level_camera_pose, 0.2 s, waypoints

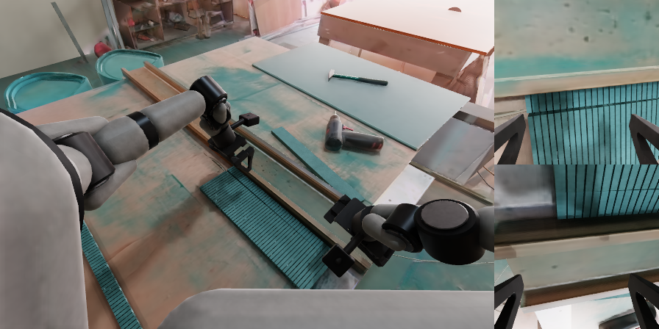R 235 500 269, 5 95 32, -69 -20 70, 89. L -22 500 497, 35 93 5, 61 -19 -77, 88. Base. Camera 585, 0 72 70, 100 -1 0
R559625317505595532431480570089 L494625374535593505561481423088 B500500500

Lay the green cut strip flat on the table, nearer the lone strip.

L494625374535594505562481424090 B499510501
